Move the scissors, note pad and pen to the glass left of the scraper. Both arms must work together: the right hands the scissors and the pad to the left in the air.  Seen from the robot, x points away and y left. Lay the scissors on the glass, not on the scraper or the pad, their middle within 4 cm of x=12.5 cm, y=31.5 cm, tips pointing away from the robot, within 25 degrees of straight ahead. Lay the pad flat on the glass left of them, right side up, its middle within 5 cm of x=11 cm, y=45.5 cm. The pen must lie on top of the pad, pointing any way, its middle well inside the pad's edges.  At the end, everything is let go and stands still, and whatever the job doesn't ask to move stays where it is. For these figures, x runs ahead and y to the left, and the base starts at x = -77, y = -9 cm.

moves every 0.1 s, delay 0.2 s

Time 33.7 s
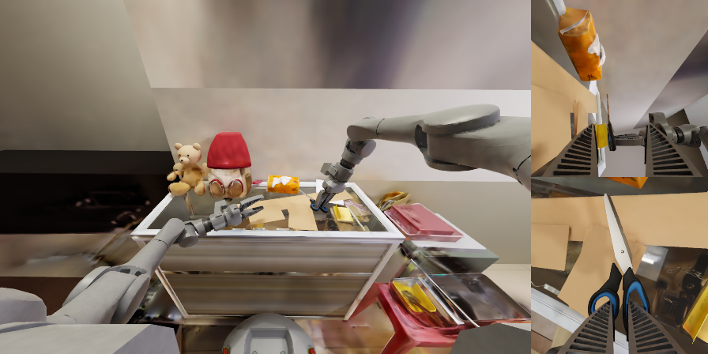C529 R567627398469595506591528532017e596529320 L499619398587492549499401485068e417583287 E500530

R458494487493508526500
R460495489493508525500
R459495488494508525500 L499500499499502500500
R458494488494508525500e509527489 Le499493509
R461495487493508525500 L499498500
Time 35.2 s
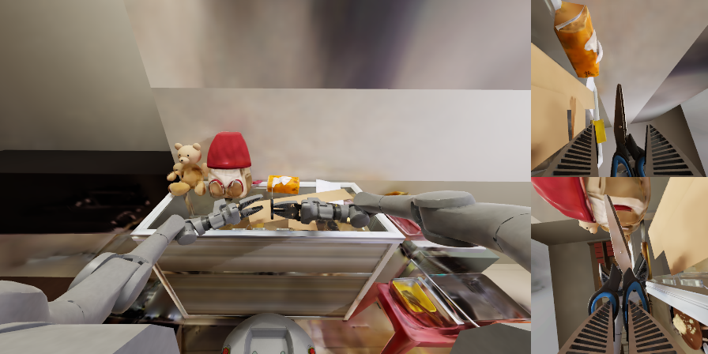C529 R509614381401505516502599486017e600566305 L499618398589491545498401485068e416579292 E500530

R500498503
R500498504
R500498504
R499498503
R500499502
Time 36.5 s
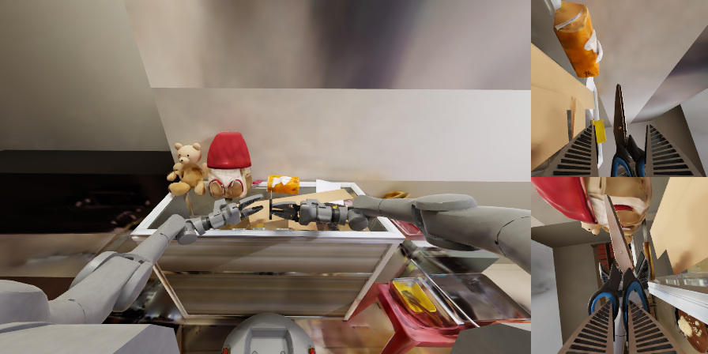C529 R508614381402503518500599486017e601567304 L500618399589491545498401485068e418578294 E500530

L520497510499501500494
L518497509500500500494
L514498507500500500488
L510499505500500500488
L506500503500500500488
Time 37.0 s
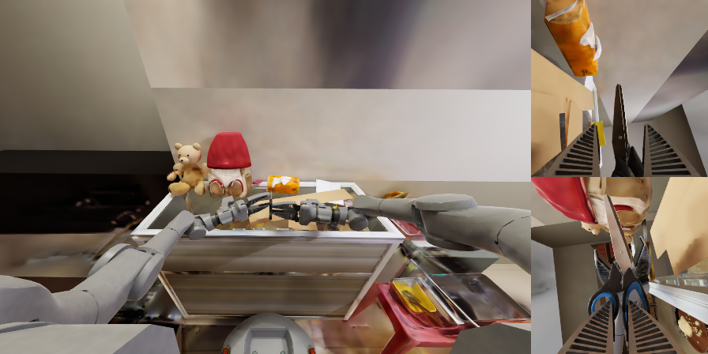C529 R508614381402503518500599486017e601567304 L508617403589492545498401486060e421578297 E500530

L503501501500500500488
L502501500500500500488
L502500500500500500488
L502500500499500500488
L501500500499500500488
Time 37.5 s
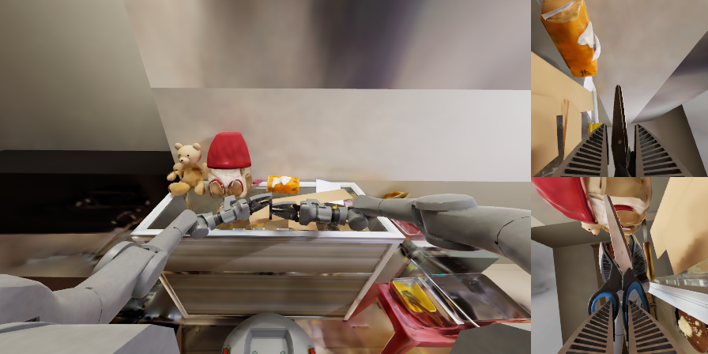C529 R508614381402503518500599486017e601567304 L510616404589492545498401485032e422578298 E500530

L501499499500500499488
L501499500500500499488
L501499500500501499489
L500500500500501500494
L500499501500500500494
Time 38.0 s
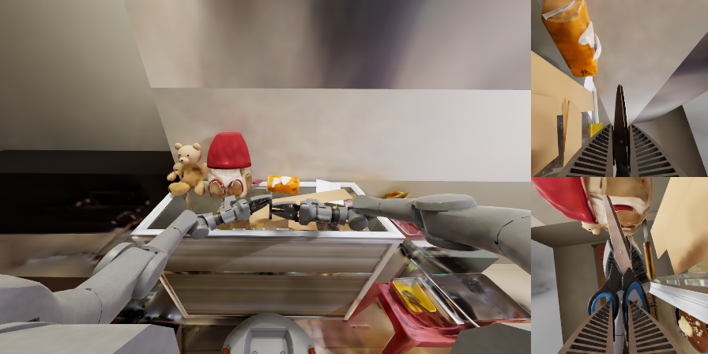C529 R508614381402503518500599486017e601567304 L510617404589492545498401486020e422578298 E500530

L500499500500500500494
L500500500500500500504
hold
hold
L500500500499500500514
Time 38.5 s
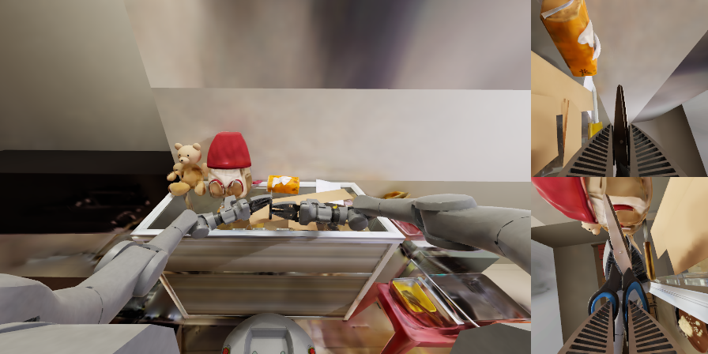C529 R508614381402503518500599486017e601567304 L510617404589492545498401486020e423577298 E500530

L500500500499500500509
L499501500500500500505
L499502501
L499502501
hold
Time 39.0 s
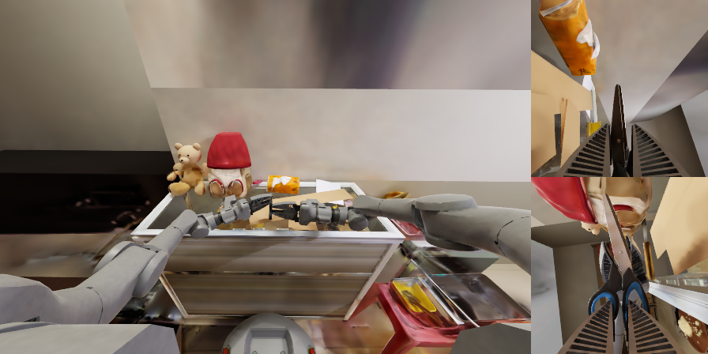C529 R508614381402503518500599486017e601567304 L510616403589491544497401486029e423578298 E500530

L501501501
L503501500
L504501499
L504500499
L503499500500500499494
L501499500500500499494
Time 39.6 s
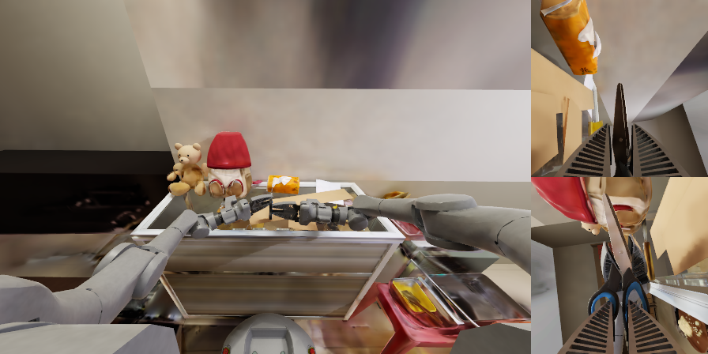C529 R508614381402503518500599486017e601567304 L511617403589492544498401486029e423578298 E500530

L501499501500500500488
L501499500500500500488
L501499500500500500488
L500499500500500499494
L500499500500500499494
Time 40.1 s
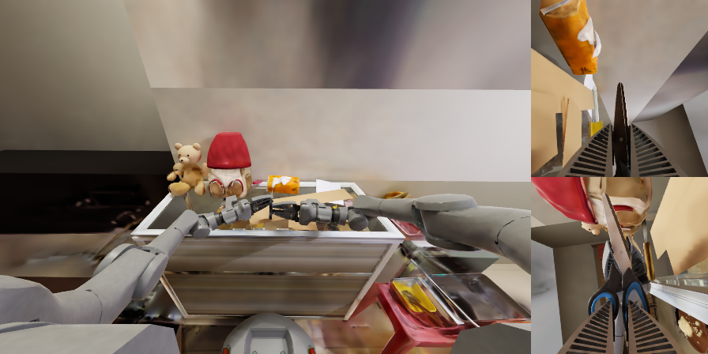C529 R508614381402503518500599486017e601567304 L511617403589492544498401486022e423579297 E500530

L501500500500500500494
L501500500500500500504
hold
hold
R499500500500500500515
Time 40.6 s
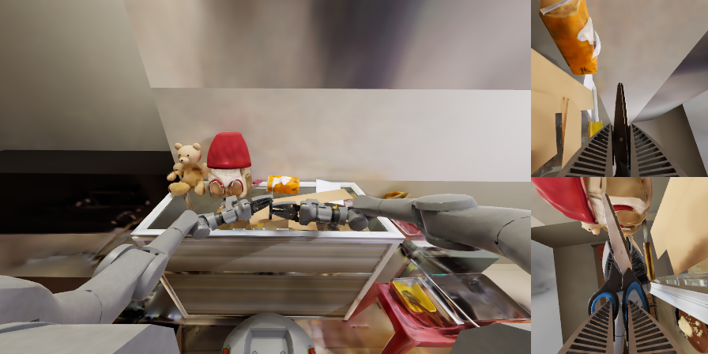C529 R508614381402503518500599486017e601567304 L511617403589492545498401486022e423579297 E500530

R499500500500500500515
R500500501500500500510
hold
hold
hold
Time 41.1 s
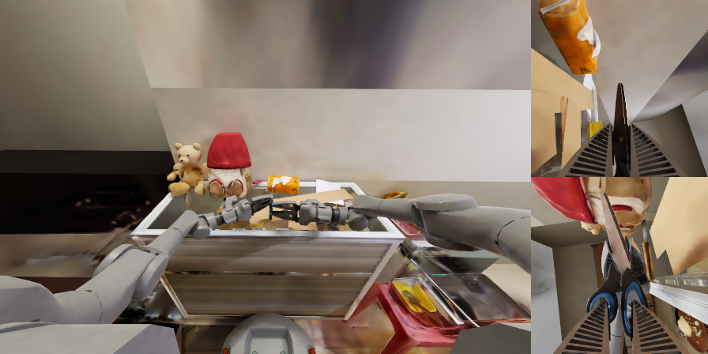C529 R508614381402503518500599486031e601567304 L511617403589492545498401486022e423579297 E500530

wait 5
R505500499
R510500499 L499500500
R522502500501500498500 L493501500500500501500
R531503500501500496500 L487502499500500503500
R541503502502502491508 L474503500501501508500
R547504503503504486508 L465506500501501512500
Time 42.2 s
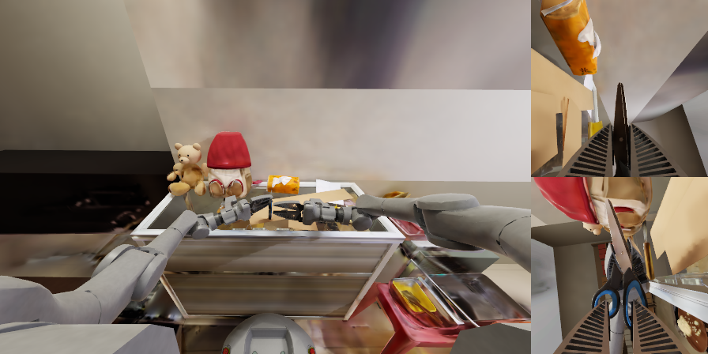C529 R515613381402504518502599487031e605564302 L509616403589493545499401486022e420578296 E500530

R553502508505506481515e550471470 L453510503502501519500
R555500511507507477512e548469464 L447512504503501524500
R556499511508508475517 L442511506503501527500
R555499511508509474512 L442510507503501528500
R554495513509509474517 L441509508503501529500
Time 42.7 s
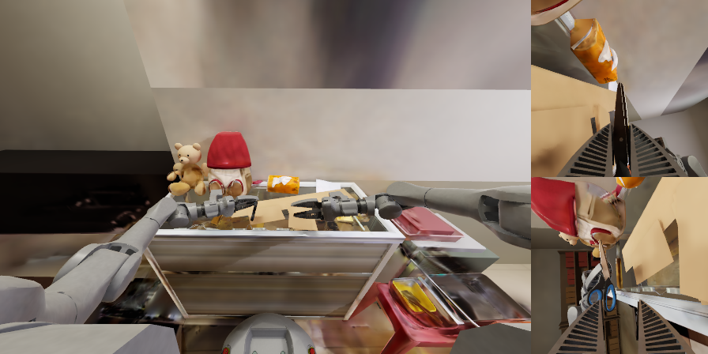C529 R536617382409533525532594492050e621554292 L490621404589517543527405483022e410572293 E500530

R554494513509508474513 L441509508503502529500
R553494514508508474518 L441509507503502528500
R552495513508508474513 L440507508504501528500
R551495512509507474517 L441508508504501528500
R552497512509507473512 L442509507503502528500e487470501
